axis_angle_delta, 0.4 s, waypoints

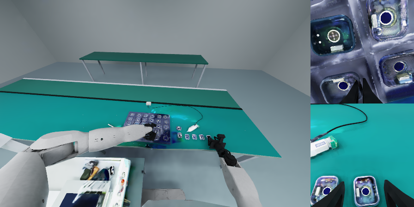R 484 -424 51, 91 -10 -41, -10 -99 0, 50. L 493 99 29, 16 -7 -98, -39 -92 0, 5. Base. Camera 158 59 777, 72 0 -70, 0 -100 0

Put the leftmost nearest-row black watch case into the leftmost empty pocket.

right position: -2.4 0.1 3.5; rotation: -0.14 0.99 -0.10 0.5; gripper: 5.1
left position: -0.1 -0.1 0.5; rotation: 0.17 0.95 0.27 0.6; gripper: 0.0
base: 0.0 0.0 0.0
